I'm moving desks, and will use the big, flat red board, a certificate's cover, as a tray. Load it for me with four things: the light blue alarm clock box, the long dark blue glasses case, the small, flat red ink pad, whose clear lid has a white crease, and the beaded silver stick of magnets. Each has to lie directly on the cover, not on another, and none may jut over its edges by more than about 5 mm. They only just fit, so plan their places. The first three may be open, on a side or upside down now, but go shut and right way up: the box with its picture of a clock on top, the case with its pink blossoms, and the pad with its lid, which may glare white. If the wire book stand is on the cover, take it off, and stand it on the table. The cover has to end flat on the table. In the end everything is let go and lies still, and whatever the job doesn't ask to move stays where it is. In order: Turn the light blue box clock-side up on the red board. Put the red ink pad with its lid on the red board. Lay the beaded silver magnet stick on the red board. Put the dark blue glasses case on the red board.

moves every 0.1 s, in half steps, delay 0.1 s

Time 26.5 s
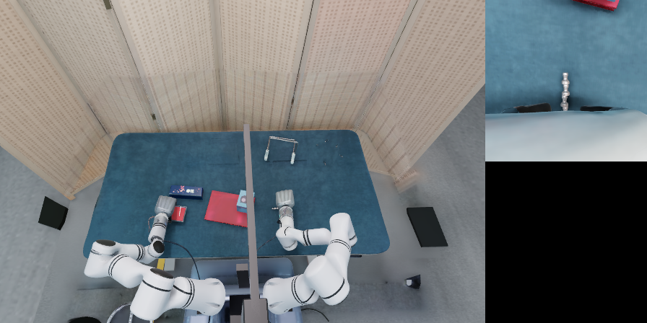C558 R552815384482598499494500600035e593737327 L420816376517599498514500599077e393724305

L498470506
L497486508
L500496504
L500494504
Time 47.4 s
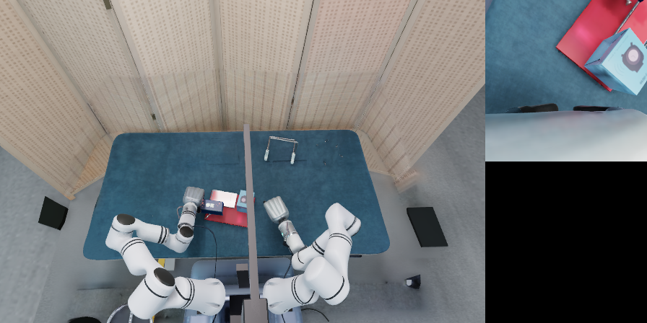C558 R537797368468594511457475587018e593726333 L458802378527596490514506599049e408721324

R570488500506510502500 L564500468500504498490
R568488500504510504500 L568506474
R572488501506510504500 L569510482500504500490
R570488500506508502500 L567510486e557524518
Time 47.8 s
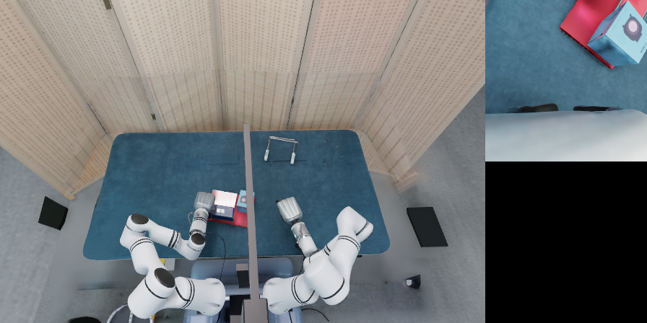C558 R550794368465592516464471588018e601724328 L471803372527596489517506598049e417727327

R558490500504508502500 L565514494500502498490
R552490501504508502500 L568520498500504498490
R544492501504506502500 L564518498
R526496502 L554528497
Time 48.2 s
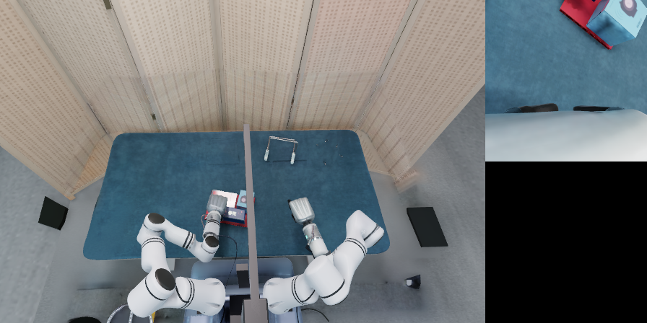C558 R562792368464591521469467589018e607721324 L484806371526596489519506598049e428733330

R508498501 L546538497
L528536496
L512530497
L496518502
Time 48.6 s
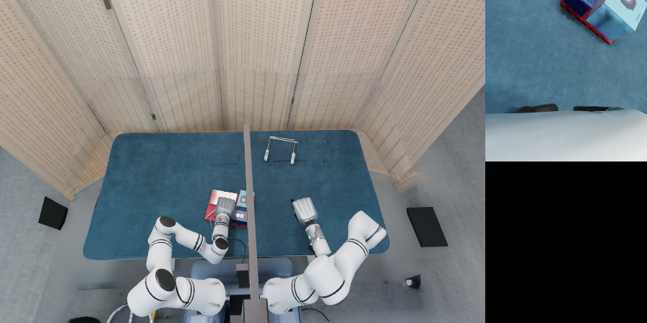C558 R564792368464591522470467589018e608720323 L491813371527596489519506598049e436737329

L490510499
L492506501e496490506
L496506500e502492506
L500502500500502500529
